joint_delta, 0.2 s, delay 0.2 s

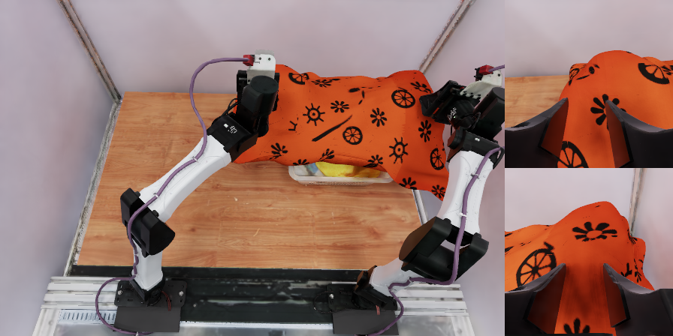R joints -29 92 91 -14 -31 5, 463 -462 347, 97 4 -23, -2 -97 -23, 48. L joints -44 110 116 -19 -41 -8, 467 12 373, 98 -3 -19, -3 -100 0, 48. Camera -111 28 985, 48 -1 -88, 1 -100 2

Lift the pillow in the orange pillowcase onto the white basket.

R420394506414443476540 L417413465422414477539
